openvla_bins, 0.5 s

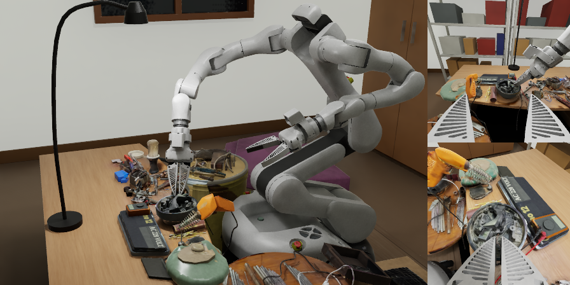R -131 180 1768, -3 97 -25, -100 -2 4, 9. L 149 49 1707, -88 45 -15, -33 -35 88, 119. Camera 864, 0 -94 -34

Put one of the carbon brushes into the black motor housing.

129 136 129 128 128 128 14 128 128 128 128 128 128 253
